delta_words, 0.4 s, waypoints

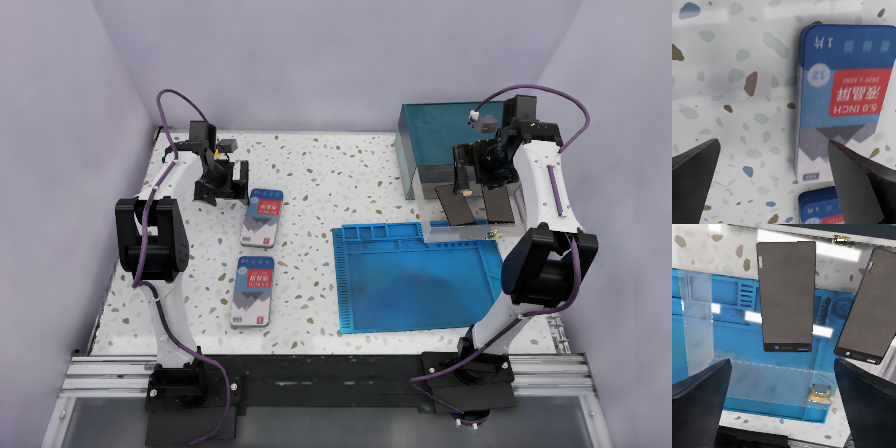R 343 747 561, -15 90 42, 97 6 21, 85. L -263 884 604, 17 92 35, 99 -15 -8, 86. Camera 957, 2 86 52, 100 -2 0

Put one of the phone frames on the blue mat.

R left 4 down 57 away 28 tipnear 3 tipright 4 open 1 L right 0
